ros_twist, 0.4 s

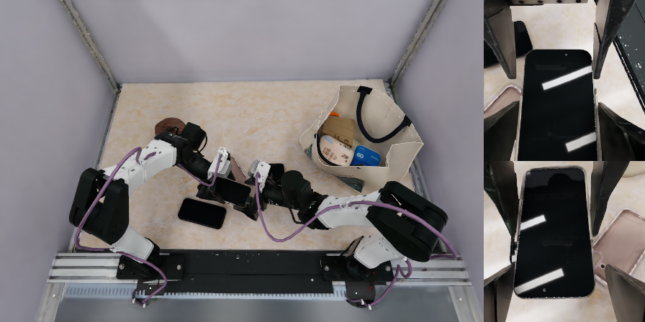R 195 28 117, 32 92 -23, 94 -34 -8, 86. L 204 71 130, -31 -82 -48, -94 33 4, 75. Camera -163 -5 955, 49 4 -87, 1 -100 -4

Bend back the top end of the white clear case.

right_twist: {linear: {x: -0.004, y: -0.009, z: 0.055}, angular: {x: -0.01, y: 0.00, z: 0.00}}
right_gripper: {position: 0.086}
left_twist: {linear: {x: -0.001, y: -0.001, z: 0.004}, angular: {x: -0.02, y: 0.00, z: 0.00}}
left_gripper: {position: 0.060}
